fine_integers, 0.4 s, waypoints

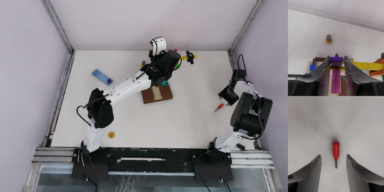R 314 -431 58, 26 -28 -92, -76 -65 -1, 41. L 430 -17 295, 94 21 -26, 24 -97 9, 20. Camera -185 27 990, 49 1 -87, 1 -100 -1
31420,-43133,5810,26723,-12289,5369,4057,43007,-1667,29547,-24042,-3779,-18649,2001

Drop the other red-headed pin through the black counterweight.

31380,-43235,3181,26731,-12311,5478,3970,42843,-1957,29424,-24081,-3704,-18656,0
